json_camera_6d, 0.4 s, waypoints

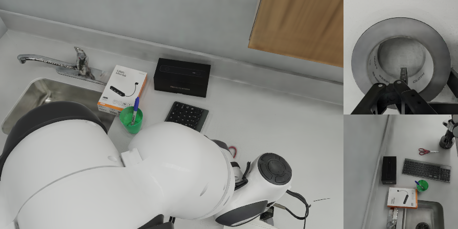R 198 288 857, 0 54 84, -96 -22 14, 55. Camera 911, 0 -54 -84
{"arm": {"position": [0.198, 0.288, 0.857], "rotation": [-0.263, 0.812, -0.522, -0.965, -0.223, 0.139], "gripper": 0.055}}

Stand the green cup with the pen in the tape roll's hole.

{"arm": {"position": [0.185, 0.245, 0.803], "rotation": [-0.261, 0.815, -0.518, -0.965, -0.216, 0.146], "gripper": 0.033}}
